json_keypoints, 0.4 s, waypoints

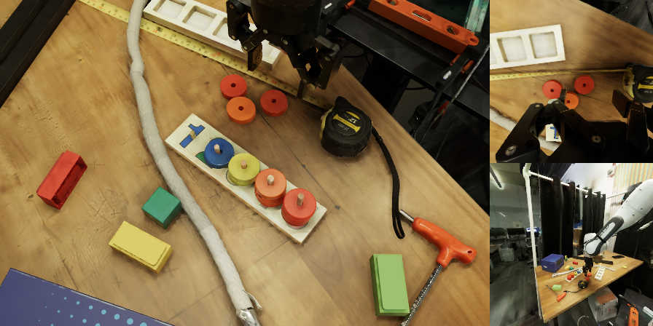R 459 -10 59, 0 0 -100, -10 100 0, 66. Camera 763 201 546, -34 -30 -89, -66 75 0
{"arm": {"points": [459.4, -10.0, 178.9, 463.6, -52.8, 58.9, 455.0, 32.9, 59.0]}}

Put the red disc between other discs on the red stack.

{"arm": {"points": [462.0, -12.1, 162.6, 465.4, -47.7, 42.6, 458.4, 23.5, 42.6]}}
